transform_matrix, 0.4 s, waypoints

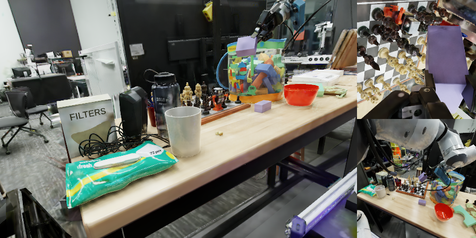R 499 -135 299, 21 73 -65, -28 68 68, 31. Camera -64 609 271, 81 -49 -32, -54 -84 -8
matrix: -0.936 -0.280 0.212 0.499 -0.038 0.681 0.731 -0.135 -0.349 0.677 -0.648 0.299; gripper: 0.031

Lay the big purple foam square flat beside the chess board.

matrix: -0.938 -0.219 0.270 0.422 0.096 0.584 0.806 -0.051 -0.334 0.782 -0.526 0.173; gripper: 0.000
